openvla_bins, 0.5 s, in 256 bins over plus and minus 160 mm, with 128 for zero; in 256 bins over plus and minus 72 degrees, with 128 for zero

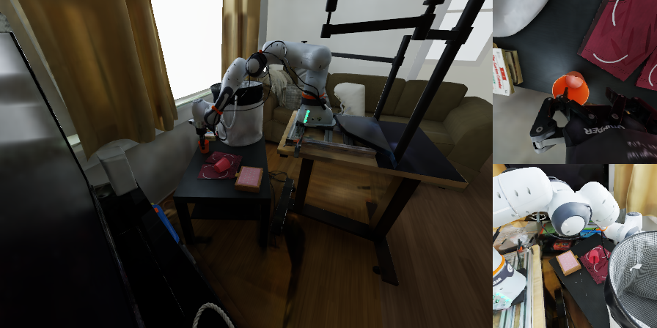R -317 -133 1422, -2 77 64, 16 64 -75, 89. Camera 744, 0 -83 -55

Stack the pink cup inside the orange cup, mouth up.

128 128 128 128 128 128 255
